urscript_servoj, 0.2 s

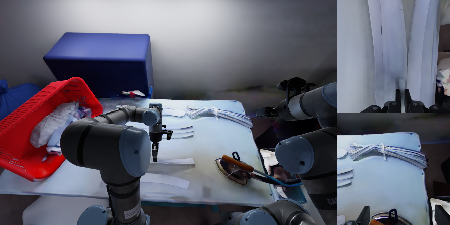R joints -73 -53 -113 -76 81 16, 373 -376 424, 48 -1 -88, -1 -100 0, 88. L joints -97 -111 -110 -91 85 84, 324 112 53, -67 0 -74, -74 -1 67, 8. Camera -47 31 953, 62 1 -78, 3 -100 1
servoj([-1.2694, -0.9252, -1.9710, -1.3343, 1.4218, 0.2763]) # right
rq_move(0) # right
servoj([-1.7005, -1.9359, -1.9117, -1.5950, 1.4864, 1.4665]) # left
rq_move(231) # left

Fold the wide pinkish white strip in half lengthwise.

servoj([-1.6909, -2.0383, -1.8073, -1.6981, 1.4839, 1.4804]) # left
rq_move(255) # left
